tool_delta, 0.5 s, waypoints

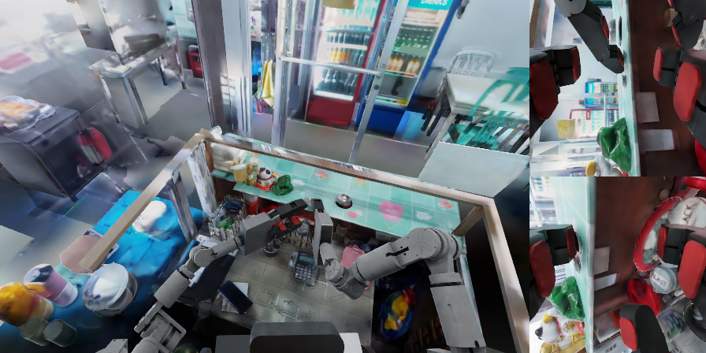R 239 1022 749, 4 52 85, -5 86 -52, 106. L 161 949 705, 85 10 52, -11 99 -2, 106. Camera 1241, 1 71 70, 100 -1 0

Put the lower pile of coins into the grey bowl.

R499500500500500500499 L506492528500499500500
